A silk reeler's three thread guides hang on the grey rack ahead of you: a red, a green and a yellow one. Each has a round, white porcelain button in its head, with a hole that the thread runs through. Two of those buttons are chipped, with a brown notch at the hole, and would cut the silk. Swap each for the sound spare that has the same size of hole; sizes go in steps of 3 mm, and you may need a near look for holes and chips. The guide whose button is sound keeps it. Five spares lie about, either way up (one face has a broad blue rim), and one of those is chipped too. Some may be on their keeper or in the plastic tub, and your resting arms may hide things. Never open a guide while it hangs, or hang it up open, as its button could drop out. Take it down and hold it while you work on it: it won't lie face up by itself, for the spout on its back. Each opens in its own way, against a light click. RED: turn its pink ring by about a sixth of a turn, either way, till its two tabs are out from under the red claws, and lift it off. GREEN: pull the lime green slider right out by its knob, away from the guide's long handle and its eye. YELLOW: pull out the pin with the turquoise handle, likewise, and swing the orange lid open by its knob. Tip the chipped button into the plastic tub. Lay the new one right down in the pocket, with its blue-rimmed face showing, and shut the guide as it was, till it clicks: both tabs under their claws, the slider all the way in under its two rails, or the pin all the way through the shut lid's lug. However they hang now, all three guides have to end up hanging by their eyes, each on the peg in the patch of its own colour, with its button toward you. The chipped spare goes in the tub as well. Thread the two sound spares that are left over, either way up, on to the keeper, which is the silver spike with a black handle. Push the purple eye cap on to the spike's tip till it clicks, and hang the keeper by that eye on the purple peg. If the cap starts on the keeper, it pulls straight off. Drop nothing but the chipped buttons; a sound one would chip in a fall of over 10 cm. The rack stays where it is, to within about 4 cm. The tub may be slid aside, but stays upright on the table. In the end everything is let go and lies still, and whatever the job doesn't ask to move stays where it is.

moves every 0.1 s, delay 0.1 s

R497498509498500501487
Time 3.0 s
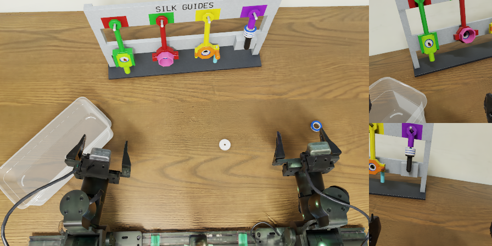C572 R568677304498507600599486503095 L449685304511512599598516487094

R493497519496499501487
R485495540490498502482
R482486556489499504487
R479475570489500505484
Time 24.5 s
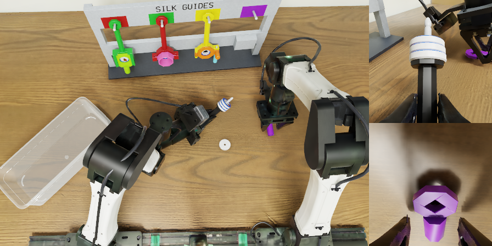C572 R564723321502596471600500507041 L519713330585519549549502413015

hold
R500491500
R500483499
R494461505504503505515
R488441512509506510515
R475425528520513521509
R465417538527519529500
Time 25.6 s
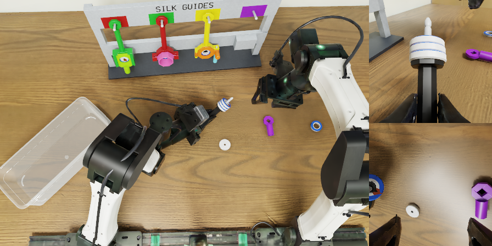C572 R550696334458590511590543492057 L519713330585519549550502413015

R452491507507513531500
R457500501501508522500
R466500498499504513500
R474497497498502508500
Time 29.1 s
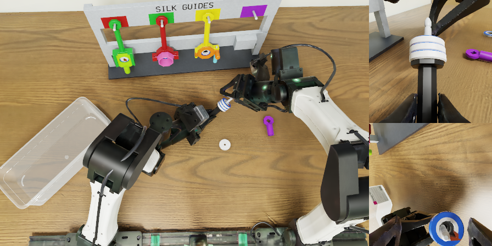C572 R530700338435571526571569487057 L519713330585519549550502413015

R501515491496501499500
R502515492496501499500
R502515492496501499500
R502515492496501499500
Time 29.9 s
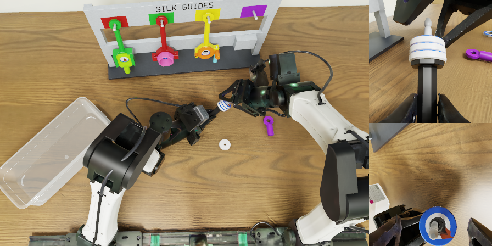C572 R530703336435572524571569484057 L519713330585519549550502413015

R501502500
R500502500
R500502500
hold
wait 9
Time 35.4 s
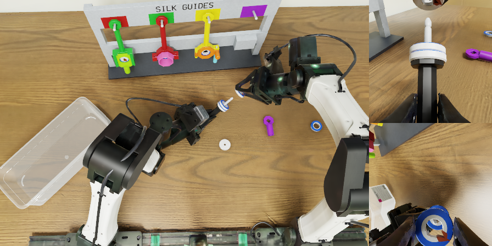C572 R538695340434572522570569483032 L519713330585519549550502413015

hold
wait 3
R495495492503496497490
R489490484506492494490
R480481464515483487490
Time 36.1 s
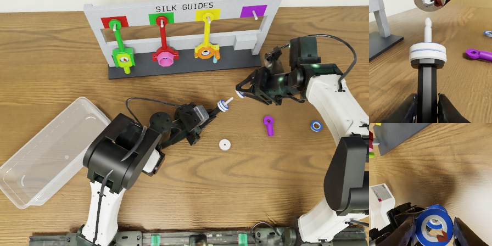C572 R538695339434572522570569484032 L519713330585519549550502413015

R471472446524476481490
R465483431530469476490
R467502428533467473490
R472530431531469472490
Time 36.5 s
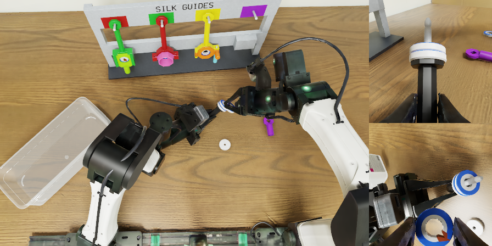C572 R525687320440577524580554527032 L519713330585519549550502413015

R477546435530472472490
R484558443527476473490
R488565450525480475490
R496564464520486479490
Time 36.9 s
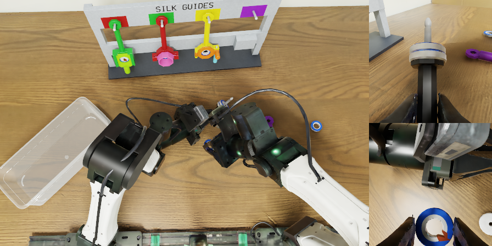C572 R514700301447580529573526563032 L519713330585519549550502413015

R503560473516491482490
R509550486510498487490
R513544491505501490490
R514532496503503493490
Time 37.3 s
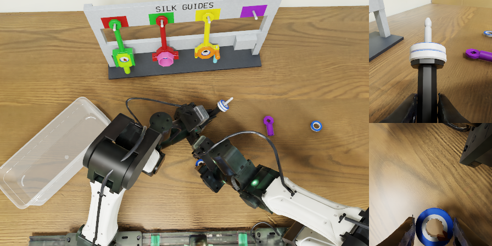C572 R510718293453581535567506574032 L519713330585519549550502413015

R512525495501502494490
R510517494501501495490
R508511494501501496490
R508508494501501497490
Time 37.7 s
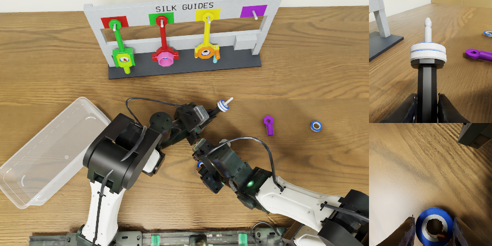C572 R511722293455582536567505574032 L519713330585519549550502413015

R508507494501501497490
R507507494501501497490
R507507494501501497490
R506505495
R504502498
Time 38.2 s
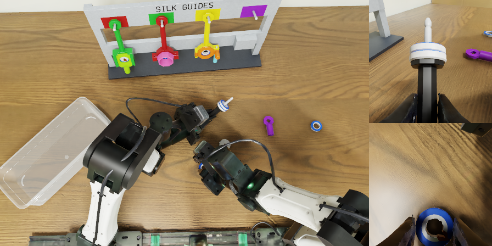C572 R512724292457583536567503574032 L519713330585519549550502413015

R503501499
R503501499
R503501499
R503501499
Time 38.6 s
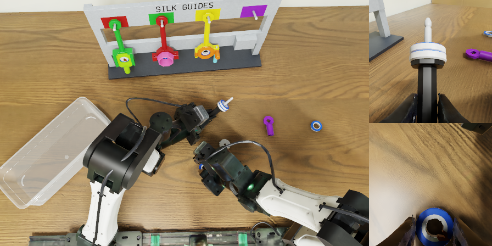C572 R513724292458583537568502574032 L519713330585519549550502413015

R502501499
R501501499
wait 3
R501501499500500500526
R501501499500500500526
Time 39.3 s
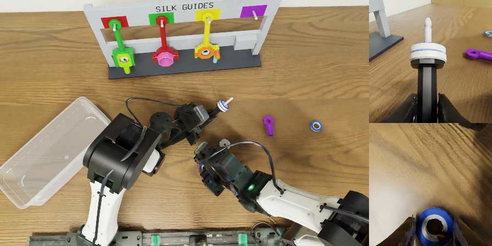C572 R513724292458583537568502573036 L519713330585519549550502413015

R500501499500500500521
R497497502
R497497502
R497497502
R497487502
R497476502
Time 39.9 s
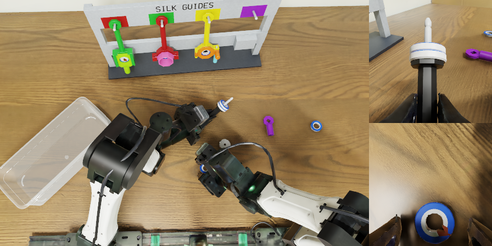C572 R515725291460584536568501573057 L519713330585519549550502413015

R505460521494508508500
R509444544490517517500
R517441563484526525500
R520446567479529529500
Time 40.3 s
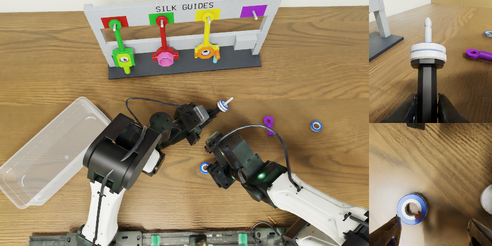C572 R523714300462586533581514558057 L519713330585519549550502413015

R523452567475530532500
R523456565473530533500
R522457563474530533500
R520456563476530532500
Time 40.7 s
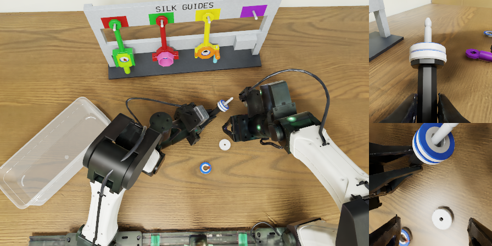C572 R535702322451584524587547514057 L519713330585519549550502413015

R503474551483522526500
R488491540489516521500
R481503522493508514500
R481504514496504510500
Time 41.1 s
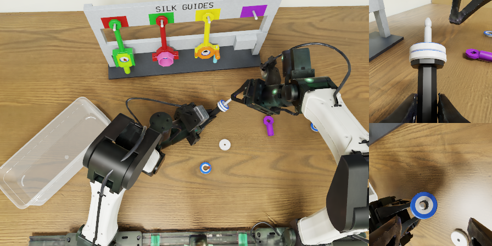C572 R537700335441577524576563486057 L519713330585519549550502413015

R485498510499501506500
R490496507500500505500
R494495507501499504500
R494495507501499504500
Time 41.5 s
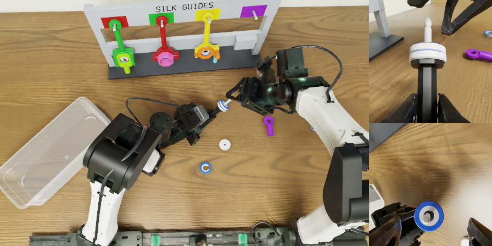C572 R534700335439576523574565483057 L519713330585519549550502413015

R495495507502499503500
R495495507502499503500
R496495506502499503500
R497495505
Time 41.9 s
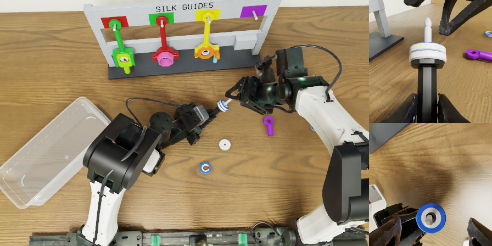C572 R534700337438575524573566484057 L519713330585519549550502413015

R498497503
R499498501
hold
hold
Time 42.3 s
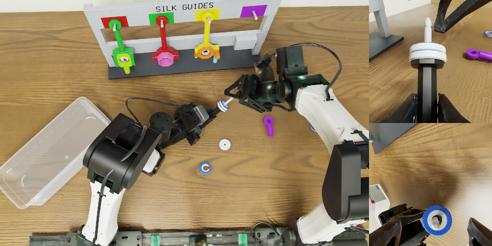C572 R533699337436573524572567485057 L519713330585519549550502413015

hold
R497504499
R494508497
R492513493
R492520488497500499500
R494523484495501498500
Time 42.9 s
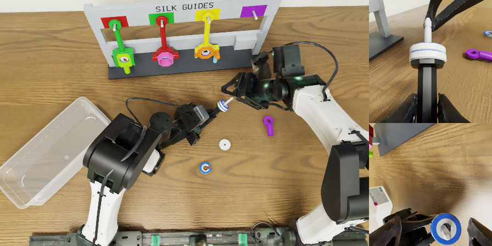C572 R530699339435571527571569489057 L519713330585519549550502413015

R495523485495501498500
R499519487495502498500
R503516489495502497500
R504515490495502497500
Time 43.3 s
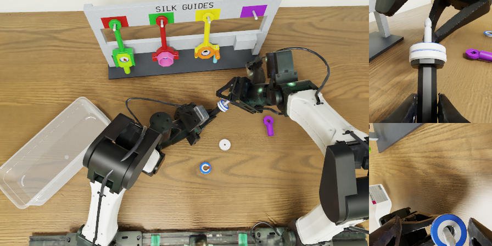C572 R528701337435571526571570488057 L519713330585519549550502413015

R504514491496501497500
R504514491496501497500
R504514491496501497500
R504511492497501498500
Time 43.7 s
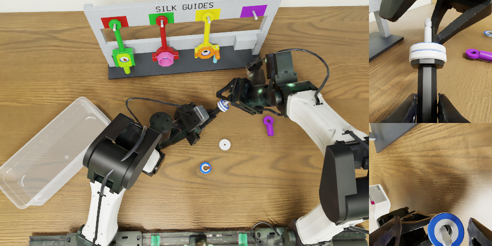C572 R528703336436572525572568487057 L519713330585519549550502413015

R503507495
R501503498
hold
hold
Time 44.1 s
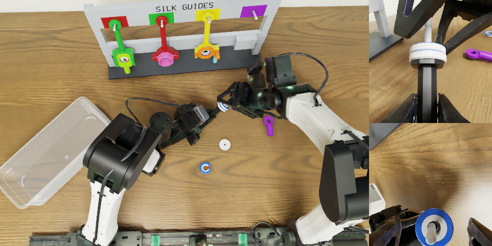C572 R529705335437574524572567485057 L519713330585519549550502413015

hold
R500499500500500500460
R500500500500500500460
R500500500500500500464
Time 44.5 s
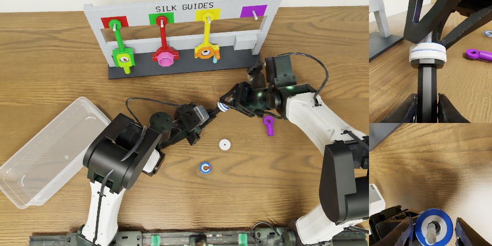C572 R529705335437574524572567485032 L519713330585519549549502413015

R500499500500500500468
R500500500500500500468
R500500500500500500468
R504496501
R507493503501502499490
R511489506
R514484508
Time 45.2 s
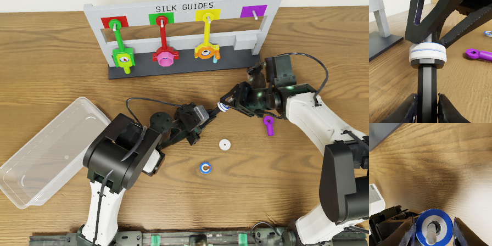C572 R529705335437574524573567485032 L519713330585519549549502413015

R518479511
R521475516505500499490
R522473519506500499490 L499500502
R521474519506500500490 L499500502
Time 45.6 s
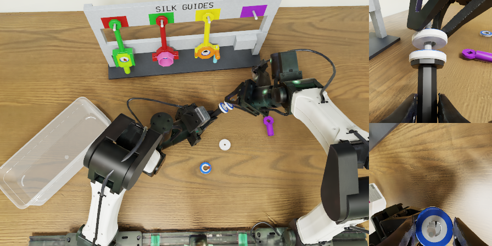C572 R533701335438575522573566481032 L520713329586519547548502412015

R518477517506499500490 L499500502
R514480515506499500490
R509484512505498501490
R505487510504498501490
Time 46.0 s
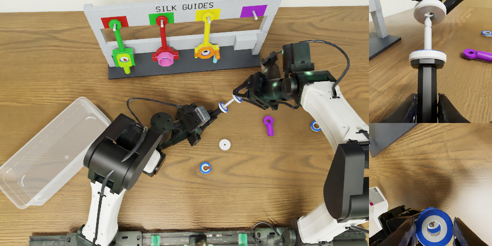C572 R537697338439575524573565482032 L520713329585519548549502413015

R504489509504498501490
R503489508504499501490
R503489508504499501490
R503489508504499502490
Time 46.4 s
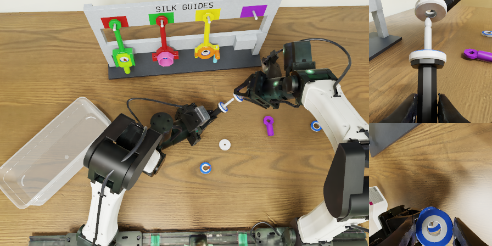C572 R538697339439575524574565483000 L520713329585519548549502413015

R503491506503499501500
R501495503
R500498501
hold
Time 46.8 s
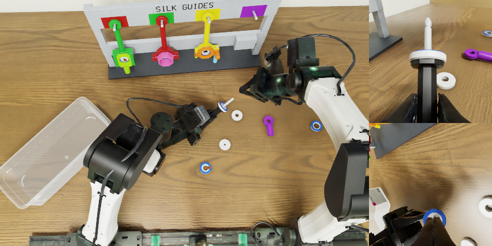C572 R538695340438574525573566485000 L520713329585519549549502413015

hold
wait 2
R508495498501502497540
R516491496502503494540
R536480491505506486540
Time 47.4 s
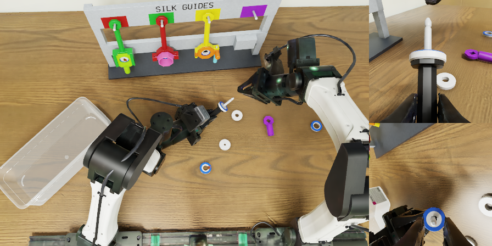C572 R540695339439575524574565483039 L520712329585519549549502413015

R553467488509508478519
R570467487514510471509
R579477486516511466500
R583501480513512464500
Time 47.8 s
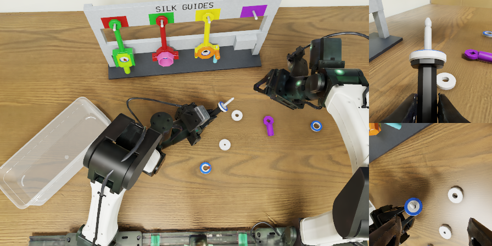C572 R555687336455582535583553481057 L520712329585519549549502413015

R583522474509513464500
R579538473506513465500
R575545472504512467500
R567551472503511470500
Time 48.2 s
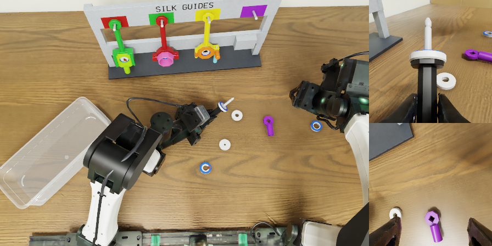C572 R583694331493585553593524473057 L520712329585519549549502413015

R560554473502510473500
R543552475499507479500
R528550478496505485500
R514542482494503492500
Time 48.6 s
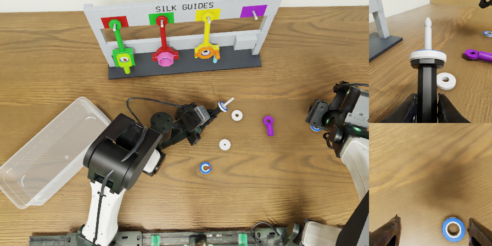C572 R598709328516579559594506467057 L520712329585519549549502413015

R507534483494503495500
R504519487497503497500
R503512488497503497500
R502509489497503498500
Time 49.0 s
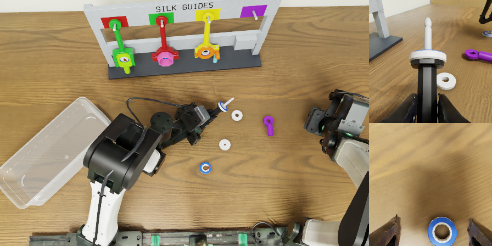C572 R599715326518580557594503467057 L520712329585519549549502413015

R502509490498502498500
R502509490498502498500
R501509489498502498500
R501507491497502499500
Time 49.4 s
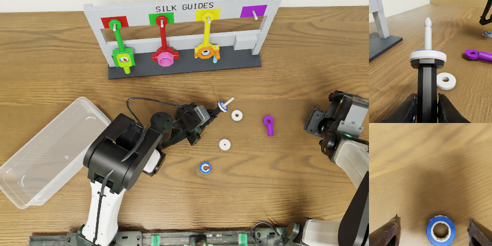C572 R599716326518581556594502466057 L520712329585519549549502413015

R502502495
R502500499
hold
hold
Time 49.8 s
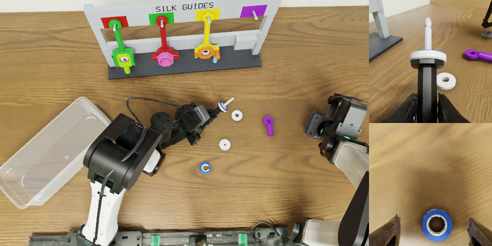C572 R600717324520581555594500465057 L520712329585519549549502413015

hold
R500504499
R500508499
R500514498
R500518497
R500517497
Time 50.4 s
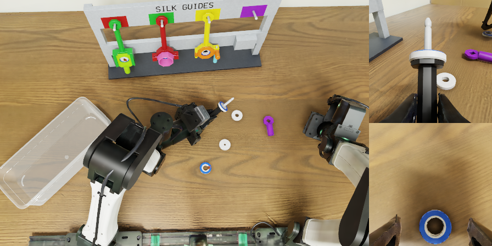C572 R600719324521581555593500465057 L520712329585519549549502413015

R500514498
R499508500
R499504500
R499502501
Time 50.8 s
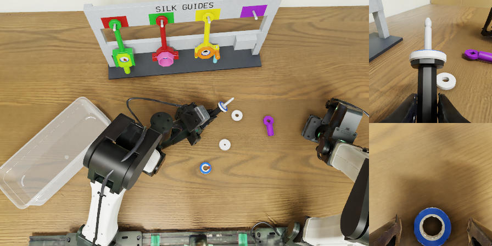C572 R601723323521582554593500464057 L520712329585519549549502413015

R499502501
R499502501
R498502501
R498501500
hold
